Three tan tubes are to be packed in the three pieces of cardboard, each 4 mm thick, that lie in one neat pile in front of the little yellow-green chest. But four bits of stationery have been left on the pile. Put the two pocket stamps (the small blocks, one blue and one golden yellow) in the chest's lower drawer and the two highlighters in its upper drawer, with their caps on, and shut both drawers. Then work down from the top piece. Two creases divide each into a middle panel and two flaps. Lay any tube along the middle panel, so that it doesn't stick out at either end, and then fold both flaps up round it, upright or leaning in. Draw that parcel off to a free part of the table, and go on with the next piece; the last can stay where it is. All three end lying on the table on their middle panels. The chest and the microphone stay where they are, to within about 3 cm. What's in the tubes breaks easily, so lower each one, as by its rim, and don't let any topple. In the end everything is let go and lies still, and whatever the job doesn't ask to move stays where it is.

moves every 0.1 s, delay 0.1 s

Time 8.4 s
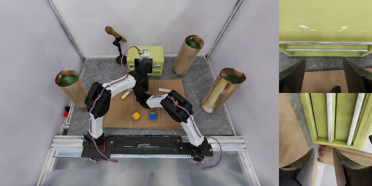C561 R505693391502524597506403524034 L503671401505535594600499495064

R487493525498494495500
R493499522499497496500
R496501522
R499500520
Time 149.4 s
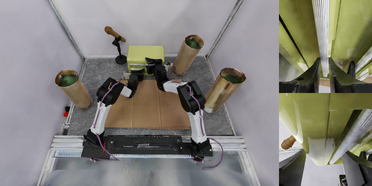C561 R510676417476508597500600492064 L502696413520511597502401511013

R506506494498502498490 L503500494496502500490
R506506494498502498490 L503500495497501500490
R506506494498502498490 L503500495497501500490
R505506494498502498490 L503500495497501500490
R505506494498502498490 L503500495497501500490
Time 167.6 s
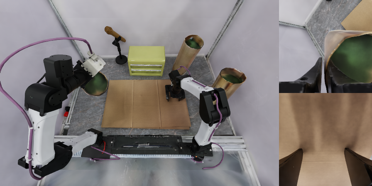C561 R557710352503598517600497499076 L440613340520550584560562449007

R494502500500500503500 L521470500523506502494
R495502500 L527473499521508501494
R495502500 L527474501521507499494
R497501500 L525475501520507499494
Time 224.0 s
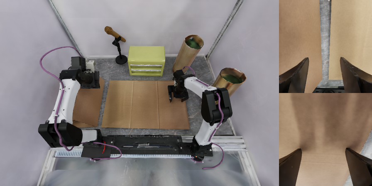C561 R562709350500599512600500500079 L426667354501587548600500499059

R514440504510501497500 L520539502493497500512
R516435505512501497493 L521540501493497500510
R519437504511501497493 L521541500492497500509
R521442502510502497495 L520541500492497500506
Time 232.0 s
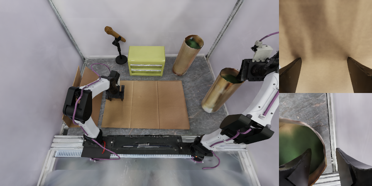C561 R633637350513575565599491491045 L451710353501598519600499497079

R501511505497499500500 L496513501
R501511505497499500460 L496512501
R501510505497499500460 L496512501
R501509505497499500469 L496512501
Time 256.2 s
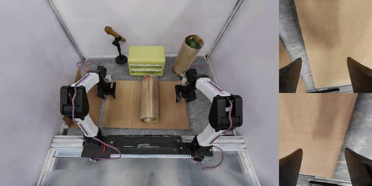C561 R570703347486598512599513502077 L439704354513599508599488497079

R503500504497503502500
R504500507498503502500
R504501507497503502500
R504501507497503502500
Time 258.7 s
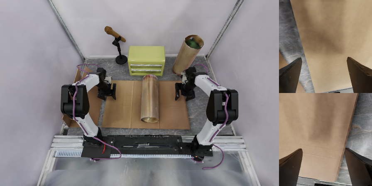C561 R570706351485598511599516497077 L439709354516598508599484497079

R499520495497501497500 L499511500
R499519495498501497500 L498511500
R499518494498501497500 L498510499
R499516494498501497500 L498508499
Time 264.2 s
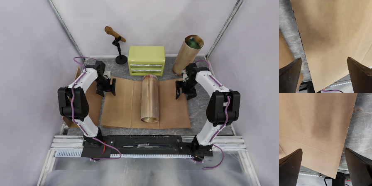C561 R569694350484598508599516495078 L441692354517598507599483497079

R500495501 L500497500
R499502499 L499500500
R500505499 L500502500
R500505500
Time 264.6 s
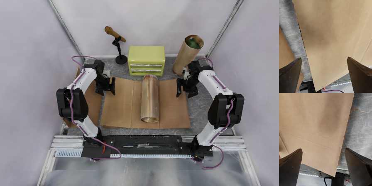C561 R569691350483598510598517496078 L441691354518598508598483496079

R500505501
R500505501
R500504501
R500503501
hold
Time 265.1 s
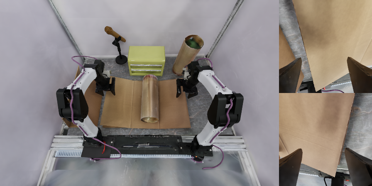C561 R569692350483598508598517496078 L441691354518598508598483496079

hold
hold
R501515501 L500512500
R502530500 L500522500
R503545499 L499532499
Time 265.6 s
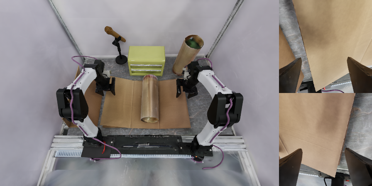C561 R569694351483598510598518496078 L441692355518598509598483496079

R503544496 L499532498
R501529499 L502524499
R498513503 L505514501
R493496502 L509501499
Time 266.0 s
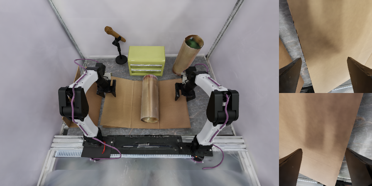C561 R569703350483598508598517495078 L441698355518598509598483496079

R488487499 L513492496500500499500
R481471497501501501500 L520478494
R473455498503501501500 L528463495502499498500
R466445498504501502500 L534451496504499497500
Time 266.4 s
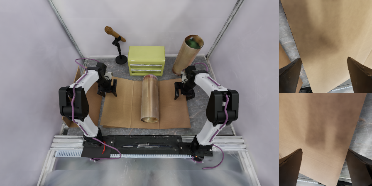C561 R567700350484598508599516495078 L444695355517598508598483496079

R458439498506501504500 L538447494505498495500
R451439499508502508500 L544449493505498493495
R447444499508502510500 L547453493505497491495
R443449499509503513488 L550457492505497489486
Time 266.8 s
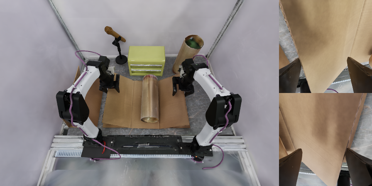C561 R559683351485598514599516496078 L453679355519597515598482495076

R439452499509503515488 L552460492505496486489
R438459498509503517477 L552465491505496484480
R443463497509504517485 L550469491505495484486
R454469498508504515490 L543475493505496486490
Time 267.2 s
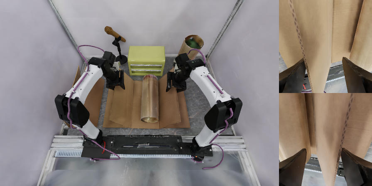C561 R543673351475594521596527496053 L466670353529594520596472495053

R454474501509504515485 L545480497506496486485
R451478503510504515486 L548483499507495485486
R455482503510504514490 L544487500506496487490
R457487503509503513493 L547493500506496487491
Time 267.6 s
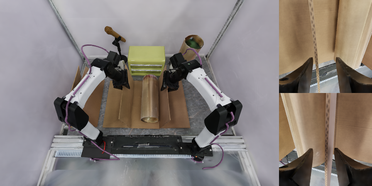C561 R531668351466590527593537496039 L478665352538589525592462496039

R461492503507504512493 L548500500505496488491
R471494503506503509495 L538503501504496490494
R474495502505502508500 L534503502504497492500
R479496502505502507500 L529504503504496494500
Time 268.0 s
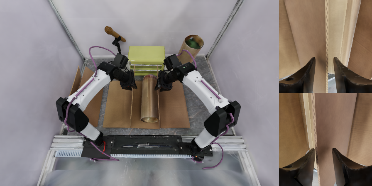C561 R523668351461587531590543494033 L489666351544585528589455496031

R482496501505501506500 L527505503503497495500
R484496501505500505500 L526507502503497496500
R484496501505500505500 L517507504502497498500
R484496501505499505500 L511508505502497499500
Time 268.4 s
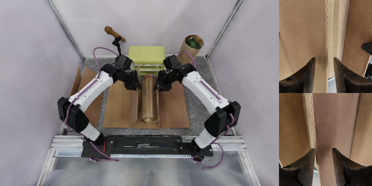C561 R523668351461587531590543493033 L495665350548583530587451496031

R485497501506499501500 L507504505502497500500
R485498501508499497500 L506499505
R486499501509500492500 L496488505
R487500501510500489500 L487476505
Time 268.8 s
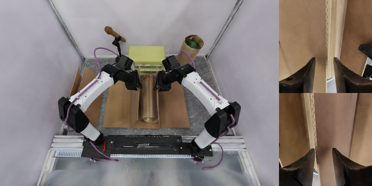C561 R523668351466587535592538494033 L495665351547583530587451497031

R488500501509500490500 L484472505
R489500502508500489495 L472479504
R490501502508500489495 L462488501
R491501502508500488500 L454492499
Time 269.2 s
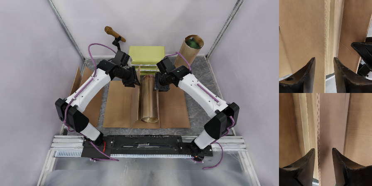C561 R522668351480588543597524497029 L487658353546583532587451500031

R492501502508501488500 L452496498501502501500
R493501503508501487500 L454503495501504502500
R494502503507501487500 L455511494499505503500
R494501503505501491500 L470513493498505503500
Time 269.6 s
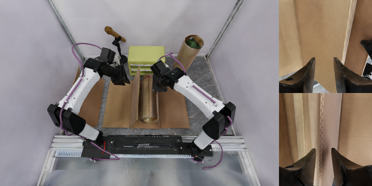C561 R522669351491587549599512499029 L473657354545582534588452500031

R495502503506501490500 L475522494498505506510
R496502503506502489500 L479531494498506508510
R496502503507502487500 L475540495497505511507
R496502503506502490500 L479530498498503509500
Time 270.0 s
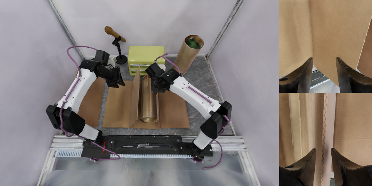C561 R522669351502584554600499499029 L465665352541587528591458499040

R497502503506502490500 L482533502500502511512
R497502503507502490500 L484539505500502513512
R498503503507503487500 L481551504498502516509
R498502503506503490500 L485541506499501513500
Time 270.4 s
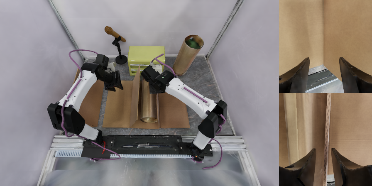C561 R522669351509581557599489499029 L461673352534590525594465499052

R498502503505502491500 L485542507499501514512
R498502502505502493500 L485544508500502514512
R498502502505502492500 L483551506499502516509
R497502502504502493500 L485543505499502514500
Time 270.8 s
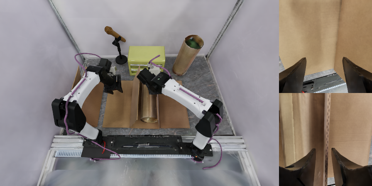C561 R522670351517578561598481497029 L457684352525594522597475499063

R497501501503501495471 L485542506499501515512
R496501501502501498471 L485542507500502515512
R492502501502500501482 L484547505499502516509
R488506501500498502495 L486543502499502514500
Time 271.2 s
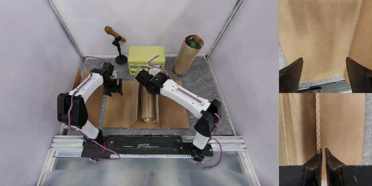C561 R524668351522575562597476494006 L454695353514597519599485499075

R489506501500498501495 L488537502500502512505
R489506501500498501495 L491531503501502510505
R489506501 L492529503501502510500
R489506501 L493528501500502509500
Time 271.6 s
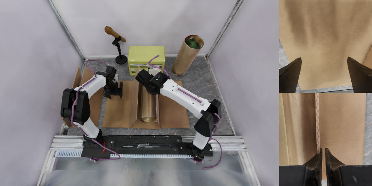C561 R524668351522575562597477493006 L451703354507598517600493498080

R489506501 L494525499500502507500
R489506501 L495521498501502506500
R489506501 L496519498501501505500
R489506501 L496518498500501505500
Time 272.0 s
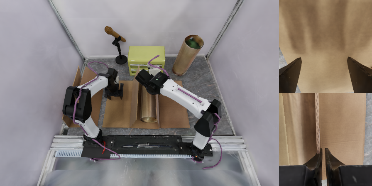C561 R524668351522575562597477493006 L450708355505598517600495498080

R489506501 L497519498500501505500
R489506501 L497519497500501504500
R490507501 L497517495500501504500
R490507501 L497514495499501504500
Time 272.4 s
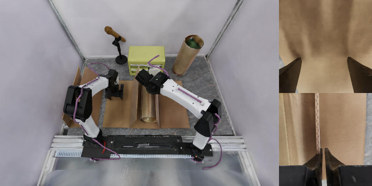C561 R524668351522575562597478493005 L450710355505598518600496498080

R492508501 L497511496499501504500
R492508501 L497510496499501504500
R492508501 L497509496500501504500
R492508501 L497509496500501504500
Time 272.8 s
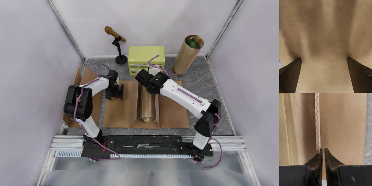C561 R524668351521575562597478493005 L450711355505598518600496498080

R492508501 L497508496500501504500
R492508501 L497507497499501503500
R492508501 L497506497
R492508501 L497506497
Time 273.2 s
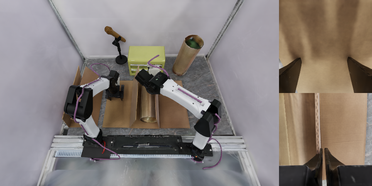C561 R523668351521575563597478493005 L450711355502598518600498497080

R493509501 L497506497
R493509501 L497506497
R493509501 L497506497
R493509501 L497506497
R493509501 L497506497
R493509501 L497506497
R493509501 L497506497
R493509501 L497506497
R498509500 L497506497
R503509500 L497506497
R516510499 L497506497
R530510498 L497506497
R543510497 L497506497
R553506496499498496497 L497506497
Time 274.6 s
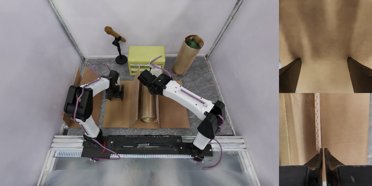C561 R525669351515575564599485494003 L450711355502598518600498497080

R556505495498498492500 L497506497
R567505495497500489500 L497506497
R576506494496500485500 L497506497
R571506494496501482498 L497506497
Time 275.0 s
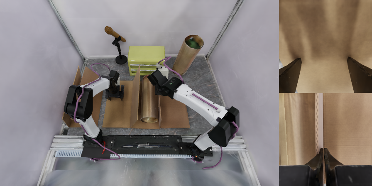C561 R530669351504575566600497497003 L450711355502598518600498497080

R569506493496502480498 L497506497
R572506491496502479498 L497506497
R581507488495502480498 L497506497
R578507488495503479498 L497506497
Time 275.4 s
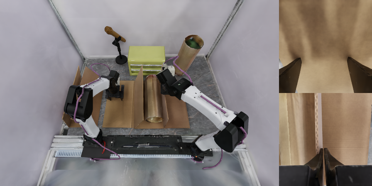C561 R538669352501575566600501498003 L450711355502598518600499497080

R576506488495503476498 L497506497
R573507486494502477498 L497506497
R581508485494503479498 L498506497
R578508484494504479498 L498506497
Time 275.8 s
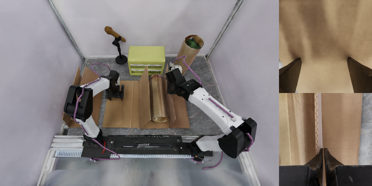C561 R550669353502574567600499498003 L450711355502598519600499496080

R575507484494504477498 L498506497
R572508483494503478498 L497506497
R579509482494503479498 L498506497
R575509482494504479498 L498506497
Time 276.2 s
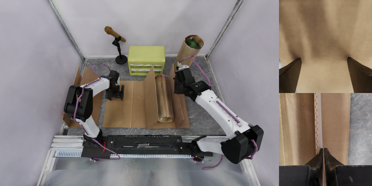C561 R560669352502574567600499499004 L450711355502598519600499496080

R572509482494504477498 L498506497
R571510482493503478497 L498506497
R578510482493504478498 L498506497
R575510481493504477497 L498506497
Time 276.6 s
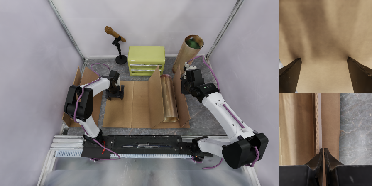C561 R567669352501573568600499499004 L450711355502598519600499496080

R571510481493504476497 L498506497
R570511480492504478496 L497506497
R581511480492504477496 L498506497
R576511480492505476496 L498506497
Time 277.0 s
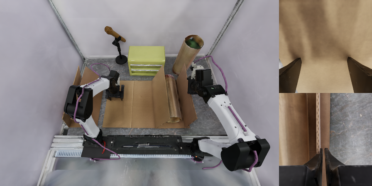C561 R577669352502573568600498499006 L450711355502598519600499496080

R571511479492504476495 L498506497
R572511479492504476494 L498506497
R568511479492504476494 L498506497
R577511478491505475493 L498506497
